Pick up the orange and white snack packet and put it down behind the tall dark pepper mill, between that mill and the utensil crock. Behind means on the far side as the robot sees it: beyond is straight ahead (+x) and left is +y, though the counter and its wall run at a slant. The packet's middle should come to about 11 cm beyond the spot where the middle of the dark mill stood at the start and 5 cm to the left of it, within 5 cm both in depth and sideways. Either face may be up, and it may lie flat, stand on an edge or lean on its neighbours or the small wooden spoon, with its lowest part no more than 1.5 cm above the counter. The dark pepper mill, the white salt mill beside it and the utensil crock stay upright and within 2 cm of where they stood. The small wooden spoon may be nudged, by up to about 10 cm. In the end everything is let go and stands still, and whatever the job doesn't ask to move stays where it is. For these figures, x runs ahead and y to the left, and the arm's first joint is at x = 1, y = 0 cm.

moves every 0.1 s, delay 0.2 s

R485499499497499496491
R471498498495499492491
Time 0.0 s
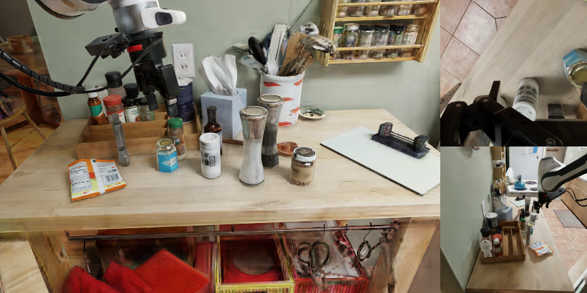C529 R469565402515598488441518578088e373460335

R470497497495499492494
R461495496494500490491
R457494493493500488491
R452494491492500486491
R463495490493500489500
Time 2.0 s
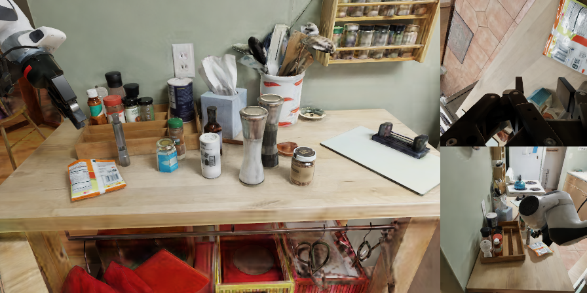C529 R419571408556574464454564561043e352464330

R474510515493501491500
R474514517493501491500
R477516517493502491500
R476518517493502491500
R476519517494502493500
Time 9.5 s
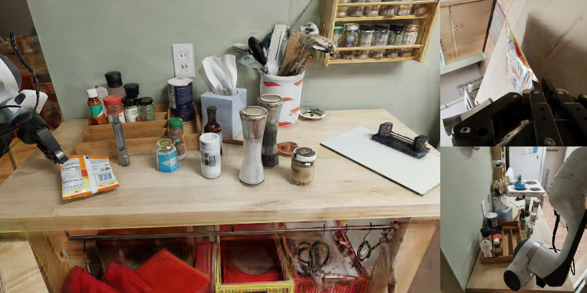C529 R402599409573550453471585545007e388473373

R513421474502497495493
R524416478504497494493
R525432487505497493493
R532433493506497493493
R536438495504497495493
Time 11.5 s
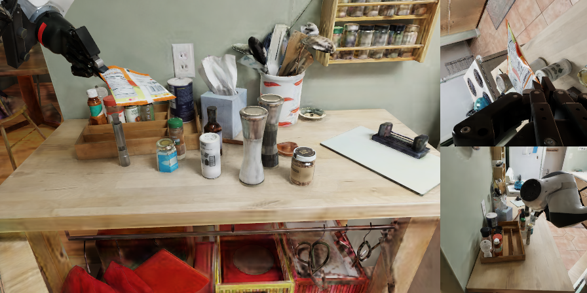C529 R442543409576556466458581541007e350464327

R542497519497493503493
R548496522497492504493
R540499516497494503493
R542500517497494503493
R544501519497493503493
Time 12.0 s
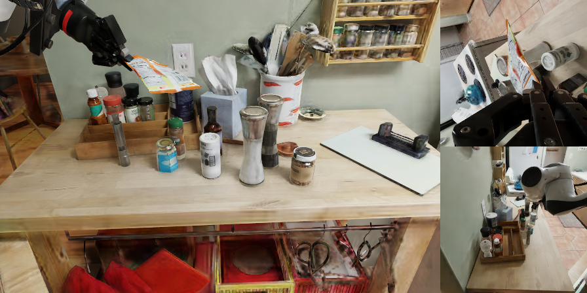C529 R455539414576559473451579536007e354463329

R549501522497492504493
R541503517497494503493
R543505517496494504493
R545506519496494504493
R550505522496492504493
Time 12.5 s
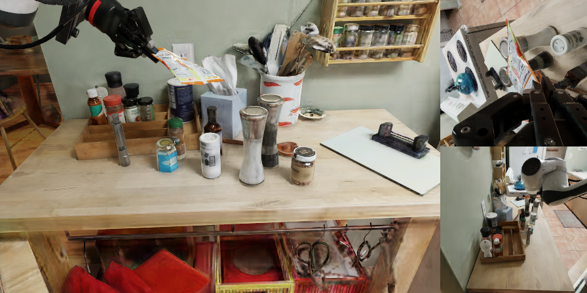C529 R468537420575563480444577531007e361462334

R542507518497495503493
R544509518497494503493
R546511520497493504493
R551511522497492504493
R542511517497495503493
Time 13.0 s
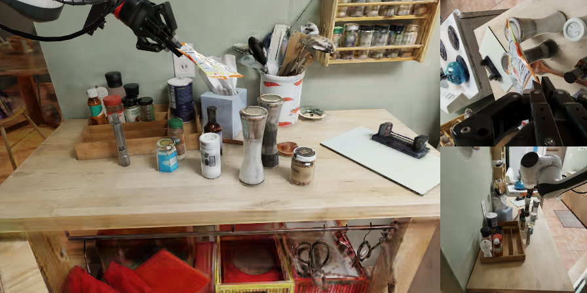C529 R480536425574566486438574526007e369461339

R544514518496495504493
R546515520496494504493
R551516523496492505493
R542517517497494504493
R543520518497494505493
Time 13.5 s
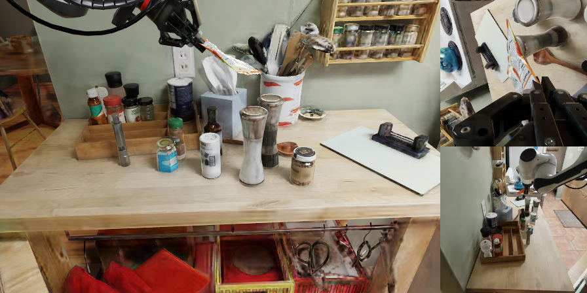C529 R494535431572569491433572519007e378461344

R542522519498494506493
R542522520498494506493
R539522518498495506493
R535524516498496505493
R530524514498497505493
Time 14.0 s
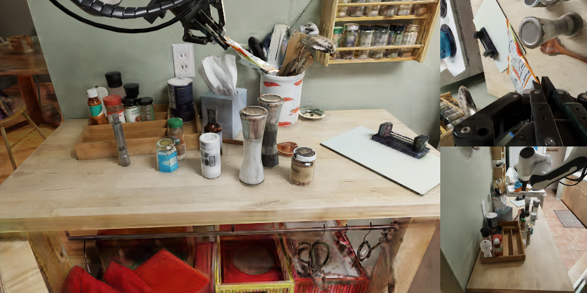C529 R507535436570572497429570512007e388463349

R526524512498497505493
R522523510498498504493
R520523508498499504493
R518523507498499504493
R517523506498499504493
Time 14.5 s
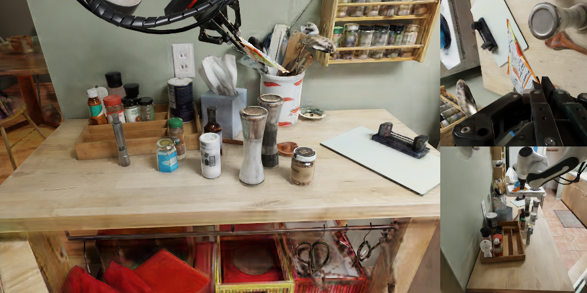C529 R515536440568574500427568508007e396465352

R516523506498499504493
R516523505498499503493
R513523504498500503493
R510523503498500503493
R508522502498500503493
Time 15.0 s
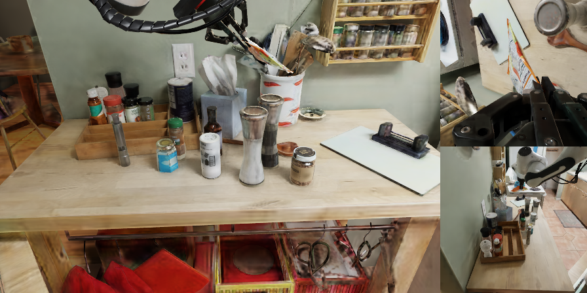C529 R519537442567574501426567506007e399467354

R507522501498501503493
R506522501499501503493
R506522500499501503493
R506519500
R505513501
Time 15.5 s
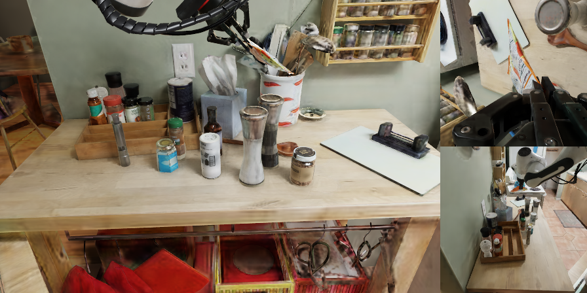C529 R520538443566575501425566505007e400467354

R503505501
hold
R499497500
R498497499
R497499499
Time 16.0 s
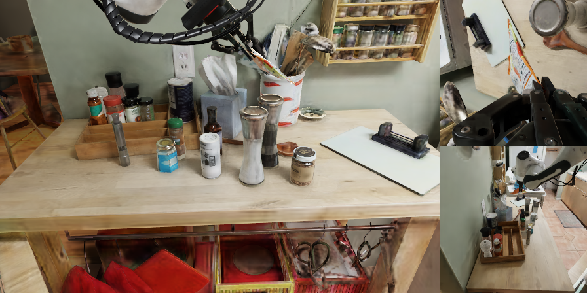C529 R521543443564576500424564505007e403469356

R497499498
R497499498
R497499498
R497499498
R497500498
R497500498
R497501498
R497501499
R498501499
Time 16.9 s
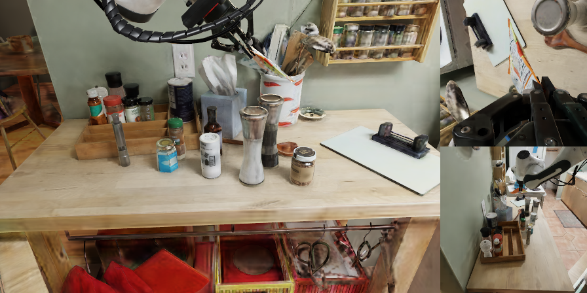C529 R521542443565576500424565505007e403469356

hold
hold
hold
hold
hold
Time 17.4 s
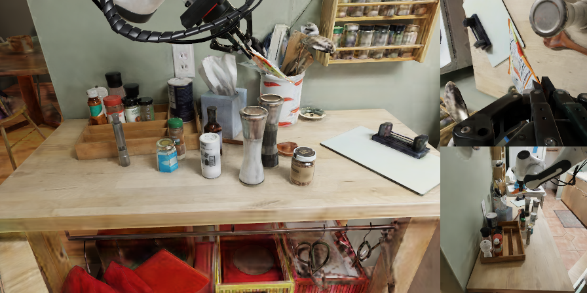C529 R521543442565576500424564505007e403469356

R509507508500499500493
R517513516500498501493
R525524522500497501493
R532533528500496502493
R532532526500496501493
R530538522500495501493
R528541517500495500493
R525542513499495500493
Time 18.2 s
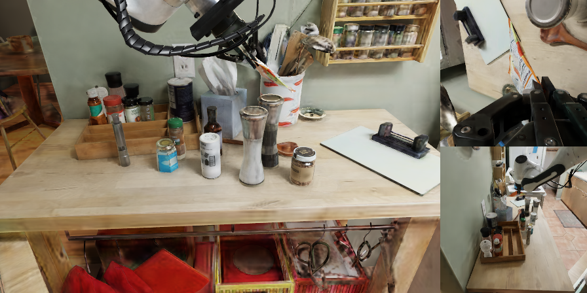C529 R525551447562578502422562504007e409473359

R522545508499494499493
R518547505499494499493
R516545503500495499493
R513546501500496499493
R510544499500497499493
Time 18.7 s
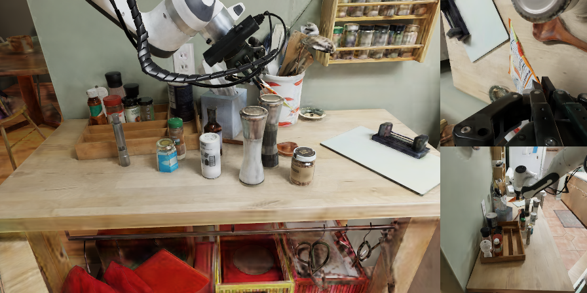C529 R529567449560580505420560499007e417479363

R508539499
R507534500
R507528501
R506523501
R506520501
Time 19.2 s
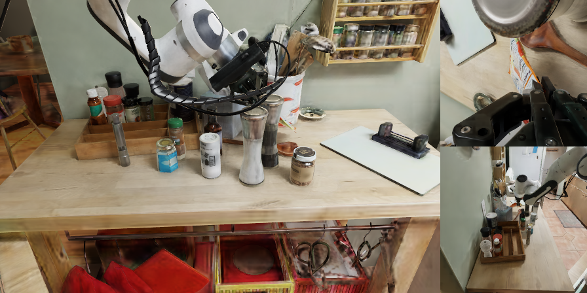C529 R531581448559581507419559496007e421483365

R506515502
R506514502
R505513502
R506514501
R506514501
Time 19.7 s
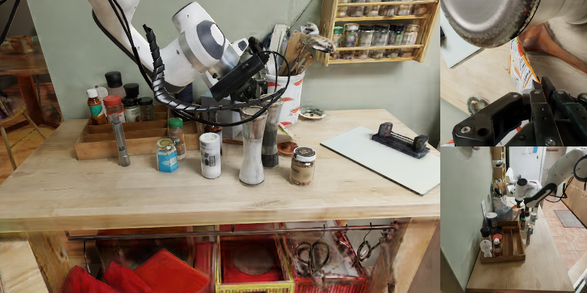C529 R531587448559581507419559496007e423485366

R506514501
R505514501
R504513501
R504512501
R504511501
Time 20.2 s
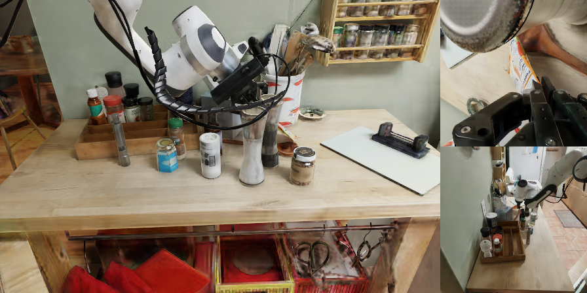C529 R532588448559580507420560497007e424486367

R504511501
R504511501
R504510501
R504508502
R504504502
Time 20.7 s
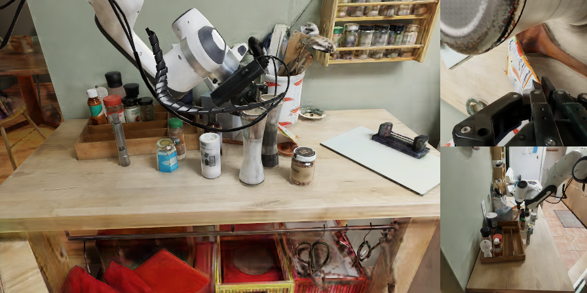C529 R532590448560580507420560497007e424486367

R503502502
R502500501
hold
hold
R499499500500499501529
